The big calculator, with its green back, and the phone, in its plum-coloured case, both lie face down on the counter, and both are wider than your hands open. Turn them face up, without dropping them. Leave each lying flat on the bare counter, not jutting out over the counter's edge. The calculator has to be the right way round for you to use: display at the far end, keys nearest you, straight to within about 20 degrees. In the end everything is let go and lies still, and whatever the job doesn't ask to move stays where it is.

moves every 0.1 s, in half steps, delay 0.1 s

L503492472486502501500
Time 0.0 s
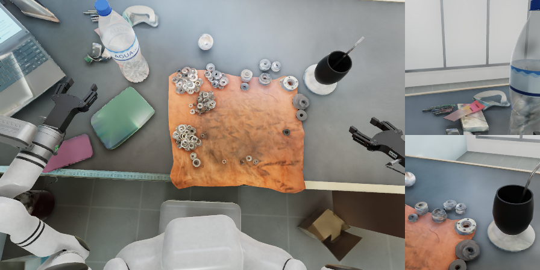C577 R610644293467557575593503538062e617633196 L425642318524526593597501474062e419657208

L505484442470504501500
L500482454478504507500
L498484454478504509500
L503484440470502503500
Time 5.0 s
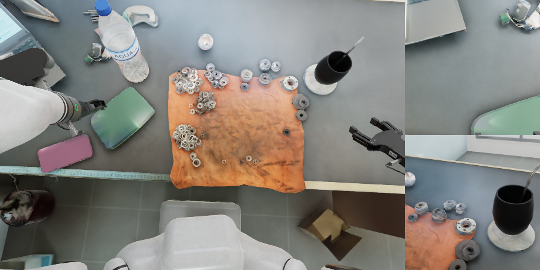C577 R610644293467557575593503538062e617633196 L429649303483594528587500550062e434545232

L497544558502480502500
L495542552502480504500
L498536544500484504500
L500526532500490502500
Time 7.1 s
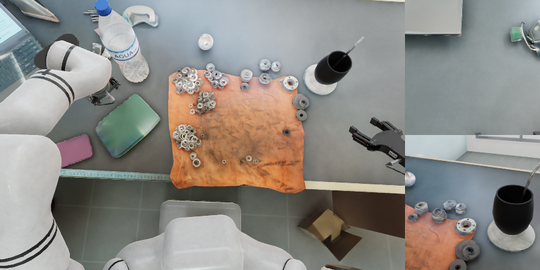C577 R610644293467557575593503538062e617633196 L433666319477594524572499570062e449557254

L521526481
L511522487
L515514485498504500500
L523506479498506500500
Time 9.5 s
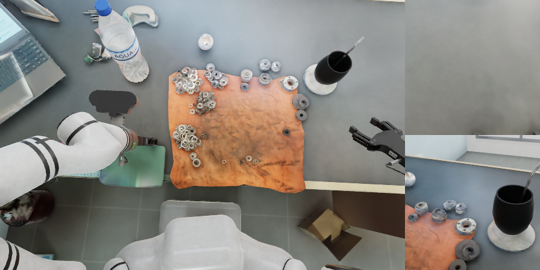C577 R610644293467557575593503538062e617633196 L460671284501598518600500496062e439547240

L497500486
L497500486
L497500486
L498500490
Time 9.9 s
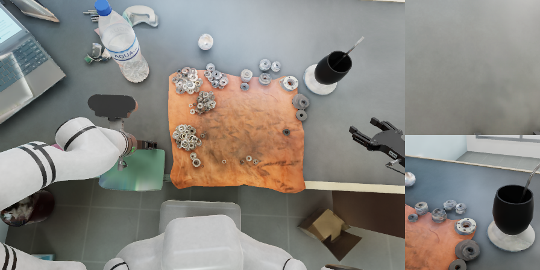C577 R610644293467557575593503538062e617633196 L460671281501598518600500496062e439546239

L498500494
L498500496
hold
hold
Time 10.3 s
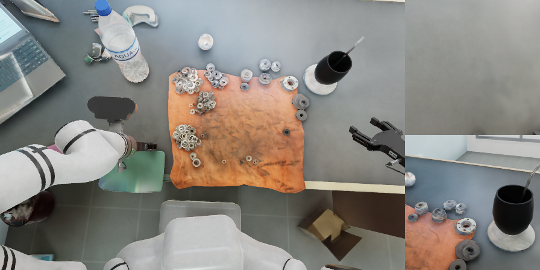C577 R610644293467557575593503538062e617633196 L460671281501598518600500496062e438546238

hold
L486470509498492500500
L475442519496486500500
L457452526498484498500
L439478519500484498500
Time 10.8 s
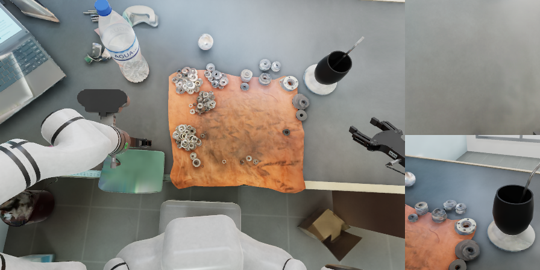C577 R610644293467557575593503538062e617633196 L455663284500599517600500502062e433546235

L426492512498482498500
L427494514498484498500
L427496514498484498500
L424500510498484500500
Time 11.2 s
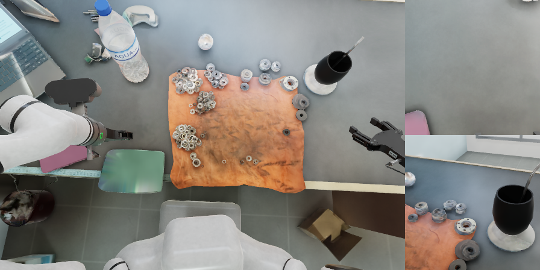C577 R610644293467557575593503538062e617633196 L440662286498599515599500512062e426548233

L426502512498484500500
L424504512498484498500
L426506512498484498500
L424510510498484500500
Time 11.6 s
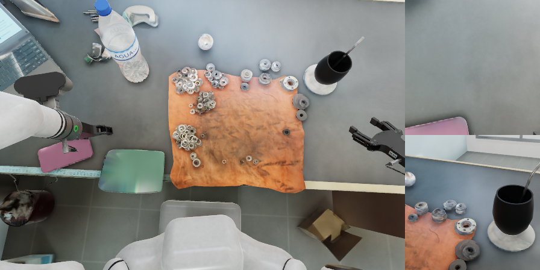C577 R610644293467557575593503538062e617633196 L425663288497599513598500521062e421550233

L426510510498484500500
L432512507496486498500
L456508504498490498500
L464508502498492500500
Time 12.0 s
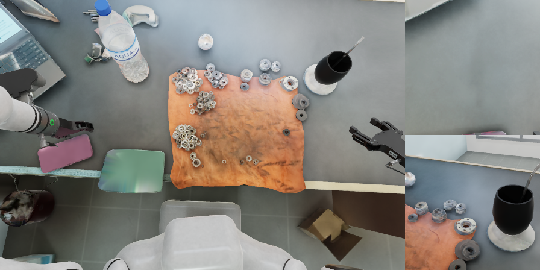C577 R610644293467557575593503538062e617633196 L413665290497599511596500529062e417553235

L468506504498492500500
L466506504498492500500
L474506503
L480506503500496500500
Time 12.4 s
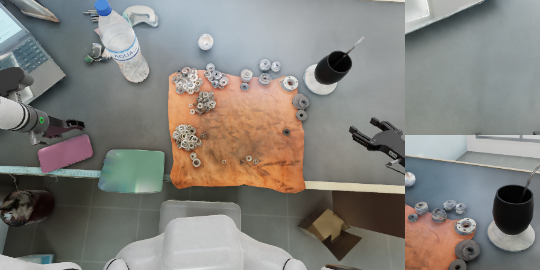C577 R610644293467557575593503538062e617633196 L407666290496599511594500533062e416555236

L484504503
L486504503500496500500
L486504503
L486504503498498500500
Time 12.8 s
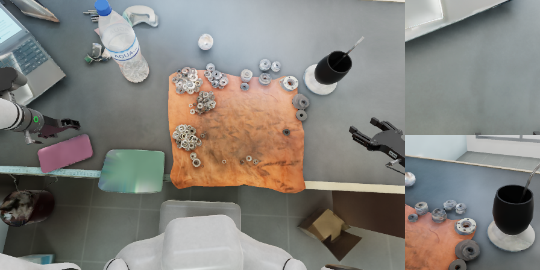C577 R610644293467557575593503538062e617633196 L404666291496599511593500535062e415556236

L488502503
L494502502
hold
hold
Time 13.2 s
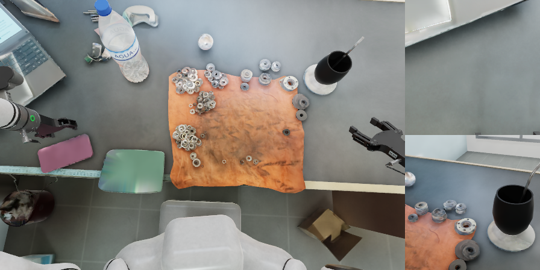C577 R610644293467557575593503538062e617633196 L402667291496599510593500536062e415557237

hold
L502512500
L500524500
L502528496
L506524490
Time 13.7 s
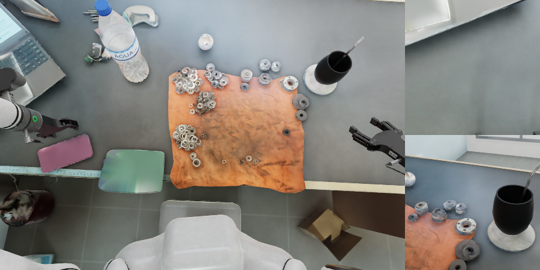C577 R610644293467557575593503538062e617633196 L402670291496599510593500536062e415557238

L511514479
L513506471500506500500
L518500467500518500500
L522498465500526500500
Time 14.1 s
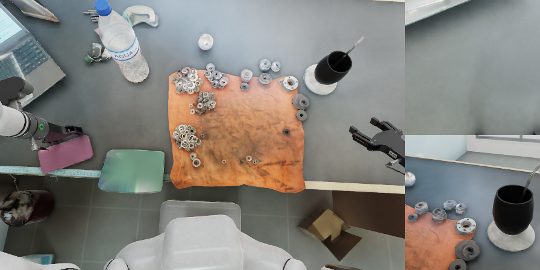C577 R610644293467557575593503538062e617633196 L405672286496599510595501530062e414556235

L522498461500528498500
L520498459502528498500
L518498459502528500500
L518498457502528500500
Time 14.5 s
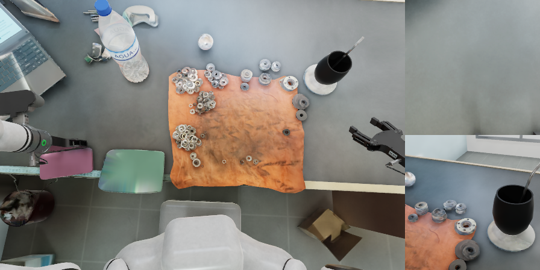C577 R610644293467557575593503538062e617633196 L409672278499599510600500509062e412554228

L512498465500522500500
L507498474500516498500
L503498486500508500500
L502500492500502500500
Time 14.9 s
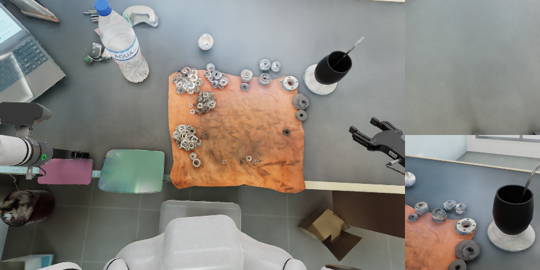C577 R610644293467557575593503538062e617633196 L411672273500599510600500498062e409554222

L504486498510494490500
L502470502519482479500
L498464502523474473500
L496466498523474473500
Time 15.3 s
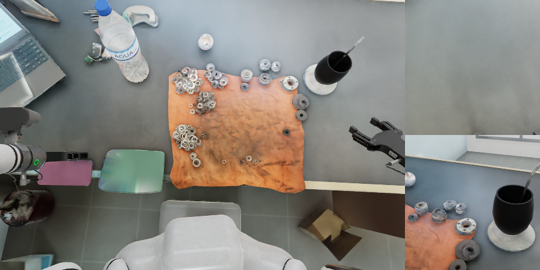C577 R610644293467557575593503538062e617633196 L412667273510597521599489504062e406555212

L493474488523474473500
L493478484523474473500
L491482478521472473495
L491486474523474473495
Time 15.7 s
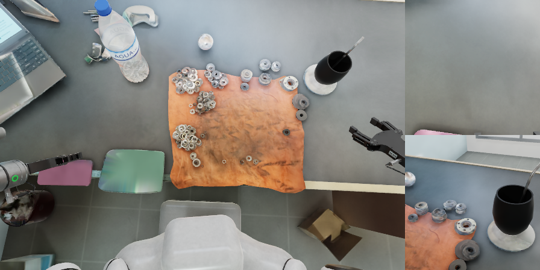C577 R610644293467557575593503538062e617633196 L411663270523590537593469517061e404560194

L493490470523474473493
L495488470525474473500
L495488470525476473495
L493490470525474473500
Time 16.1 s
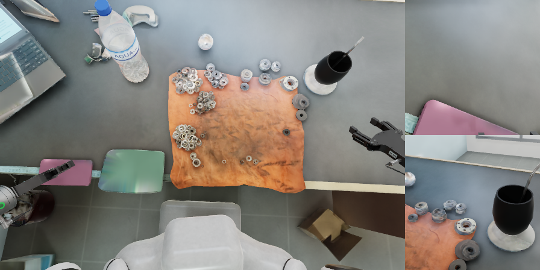C577 R610644293467557575593503538062e617633196 L410662262531578554582449526053e405569177

L489490473525474473495
L488490469525476473500
L488490469525476473494
L488490469523474473500
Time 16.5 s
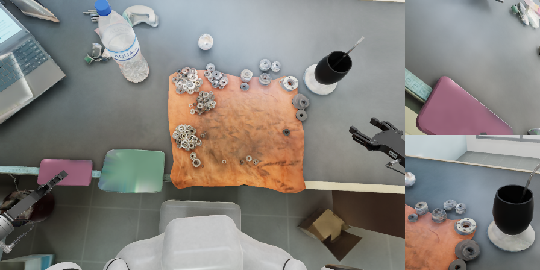C577 R610644293467557575593503538062e617633196 L408660256534562571567431528048e410582162

L489492471523474473495
L489496471523474473500
L491502474523476473500
L491504478525476473500
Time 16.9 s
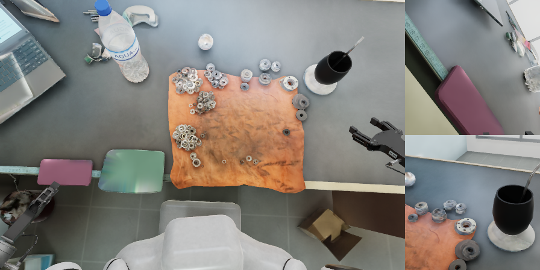C577 R610644293467557575593503538062e617633196 L406660249531544584548416527043e417595153

L493508484525476473500
L493514486525476473500
L496520494525476473500
L496526498523476473500
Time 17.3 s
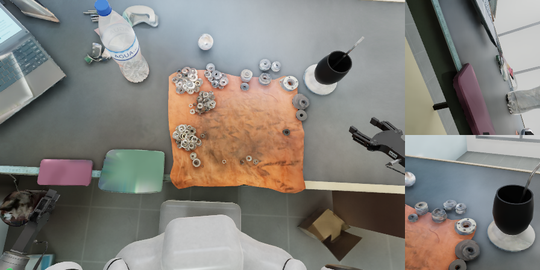C577 R610644293467557575593503538062e617633196 L405663246522525594527406518043e423609150

L498526502521478475500
L498524504519480479500
L500522506515484483500
L500512504510492490500
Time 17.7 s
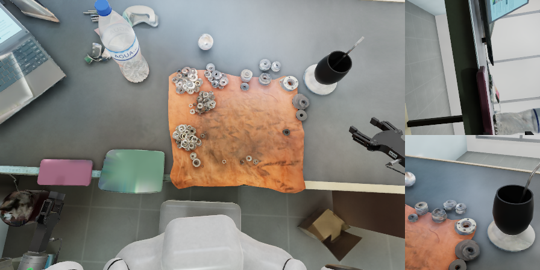C577 R610644293467557575593503538062e617633196 L404668246512510599511401509043e429621150

L500508504508494492500
L498510502508492492500
L502516502510490490500
L500516504510490490500
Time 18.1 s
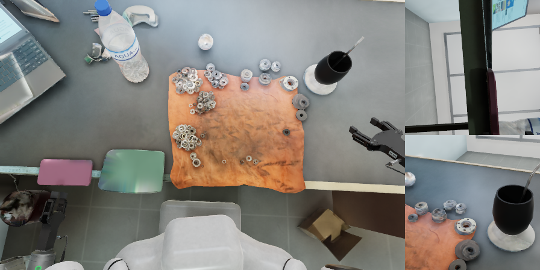C577 R610644293467557575593503538062e617633196 L404670247507505600506400504043e431627152

L502514504509492488500
L500508502508494492500
L502504502
hold
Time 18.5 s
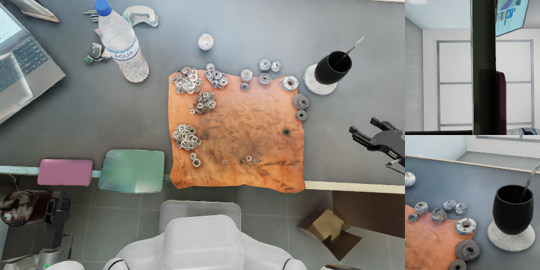C577 R610644293467557575593503538062e617633196 L404672247503500600500400500043e433631153

hold
hold
L501500516500500500489
L499500528500500500489
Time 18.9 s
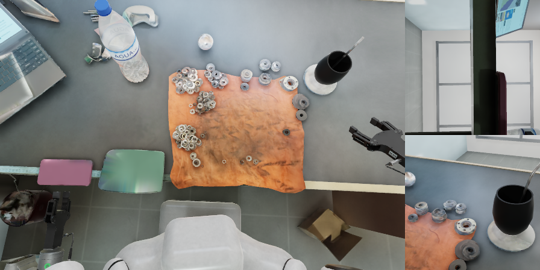C577 R610644293467557575593503538062e617633196 L404672248503500600500400500040e434632154

L499500530500500500493
L501500518
L501500516500500500492
L501500516500500500492
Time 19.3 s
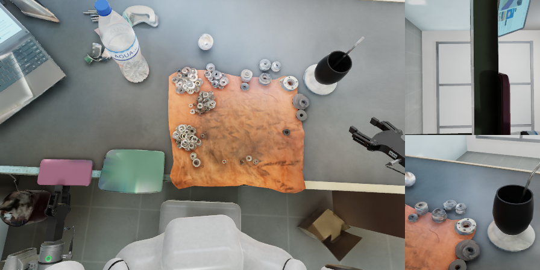C577 R610644293467557575593503538062e617633196 L404672252503500600500400500031e433633154

L501500516500502500495
L499500516
L499500516
L499500516
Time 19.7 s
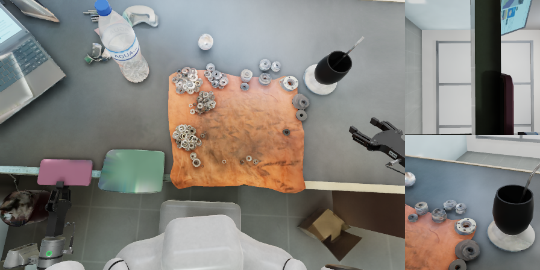C577 R610644293467557575593503538062e617633196 L404672255503500600500400500026e433633155

L498500510500500500474
L500498504500500500474
L500498502500500500485
L500500500500500500490
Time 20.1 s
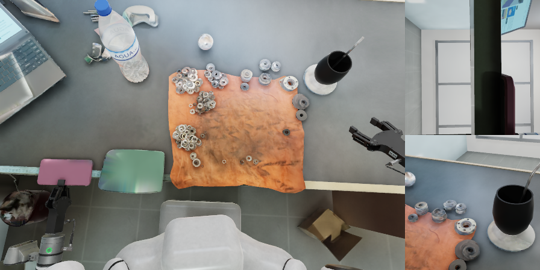C577 R610644293467557575593503538062e617633196 L404672256503500600500400500010e433633155

L500502500500500500490
L500502500500500500490
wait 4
L500476502
L500450504
L499426520
L500418536
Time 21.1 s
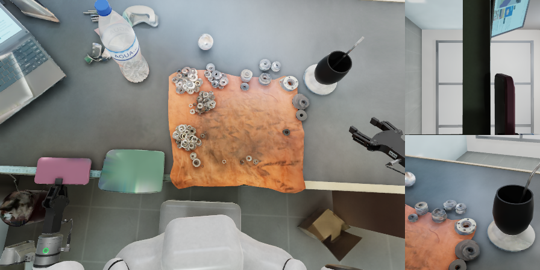C577 R610644293467557575593503538062e617633196 L403665258503501600499400501010e433629152

L504412546
L504414548
L503446528500500456490
L504480508498502412490
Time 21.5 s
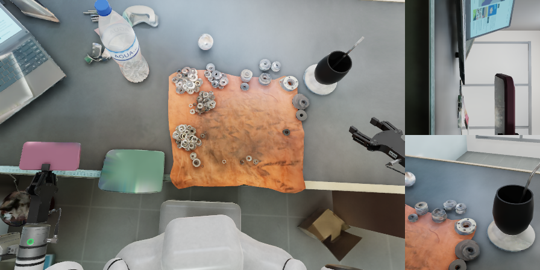C577 R610644293467557575593503538062e617633196 L404649267503499600486401499010e431622150

L502500500495502398490
L500496500497502398490
L502496500497502396490
L504494502497502396490
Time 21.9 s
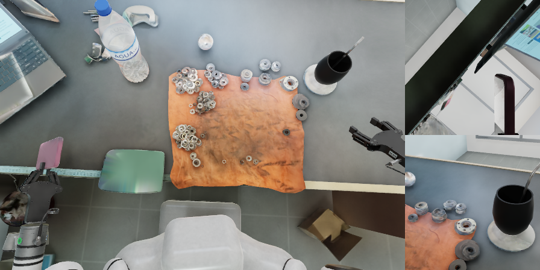C577 R610644293467557575593503538062e617633196 L403651266502500600420440502010e425615150

L504494502497502398490
L506492502499502398490
L504492504499502398490
L504492504497502398490
